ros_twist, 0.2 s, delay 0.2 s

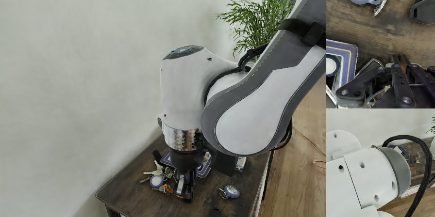R 572 121 15, 1 -1 -100, -22 98 -1, 9. Camera 400 420 427, 54 -71 -45, -82 -57 -8

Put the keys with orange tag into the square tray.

twist: {linear: {x: 0.032, y: -0.014, z: 0.168}, angular: {x: 0.00, y: 0.00, z: 0.00}}
gripper: {position: 0.000}
